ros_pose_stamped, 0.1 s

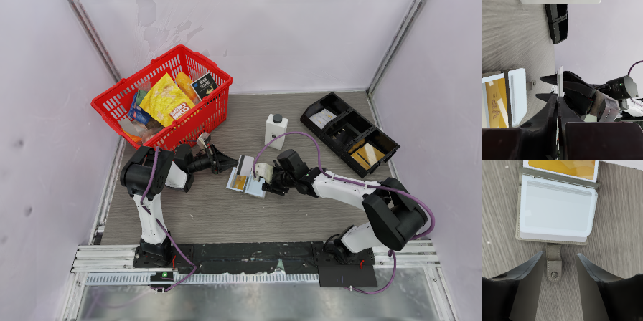R 252 -77 48, 32 59 -74, 95 -18 27, 39. L 322 60 98, 36 -93 -9, 0 -10 100, 0. Camera -171 10 952, 50 2 -86, -1 -100 -3
right_pose: {position: {x: 0.2518, y: -0.0774, z: 0.0481}, orientation: {x: -0.690, y: -0.628, z: -0.340, w: 0.117}}
right_gripper: {position: 0.0395}
left_pose: {position: {x: 0.3216, y: 0.0600, z: 0.0980}, orientation: {x: 0.729, y: 0.124, z: 0.133, w: 0.660}}
left_gripper: {position: 0.0001}

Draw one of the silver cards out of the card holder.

right_pose: {position: {x: 0.2627, y: -0.0615, z: 0.0830}, orientation: {x: -0.602, y: -0.667, z: -0.431, w: 0.079}}
right_gripper: {position: 0.0399}
left_pose: {position: {x: 0.3165, y: 0.0614, z: 0.1068}, orientation: {x: 0.718, y: 0.123, z: 0.135, w: 0.671}}
left_gripper: {position: 0.0000}
